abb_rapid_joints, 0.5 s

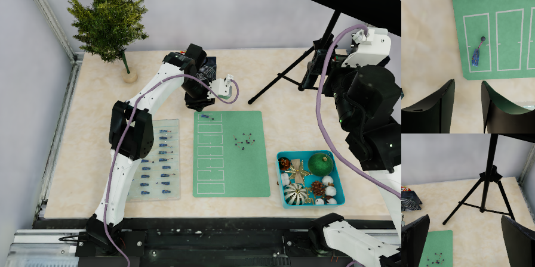R joints 21 56 78 -28 24 4, 315 -265 424, 99 -7 -11, -8 -100 -4, 86. L joints -27 140 130 -64 22 67, 455 36 73, 5 -46 -89, -99 10 -11, 35. Camera -155 16 959, 49 2 -87, 0 -100 -2
T_ROB_R: MoveAbsJ [20.5,56.2,78.1,-27.6,24.3,4.3], vmax, fine, tool0;
T_ROB_R: g_MoveTo 86.2;
T_ROB_L: MoveAbsJ [-27.1,139.6,130.5,-64.5,22.3,67.0], vmax, fine, tool0;
T_ROB_L: g_MoveTo 34.5;

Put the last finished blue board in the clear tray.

T_ROB_L: MoveAbsJ [-28.9,143.8,132.4,-64.0,21.6,65.8], vmax, fine, tool0;
T_ROB_L: g_MoveTo 34.3;
